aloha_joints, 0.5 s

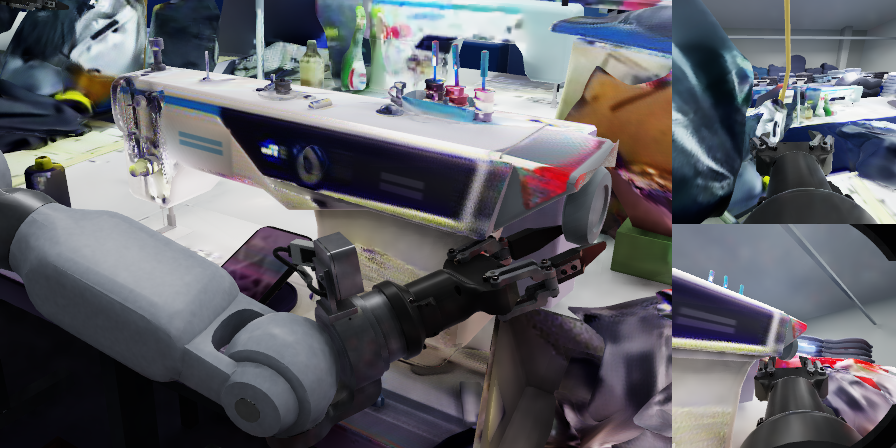R joints 128 -47 -79 27 10 33 -48, 334 -943 138, 80 -55 25, -59 -79 13, 56. L joints 38 -47 -4 -112 -59 33 -33, 655 205 226, 95 -14 -28, -15 -99 0, 90. Camera -294 -1108 419, 76 51 -40, 56 -83 0
[0.668, -0.820, -0.076, -1.950, -1.026, 0.575, -0.569, 1.00, 2.231, -0.813, -1.378, 0.476, 0.178, 0.582, -0.846, 0.62]

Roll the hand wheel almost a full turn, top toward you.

[0.668, -0.820, -0.076, -1.950, -1.026, 0.575, -0.569, 1.00, 2.221, -0.845, -1.389, 0.529, 0.177, 0.572, -0.857, 0.50]
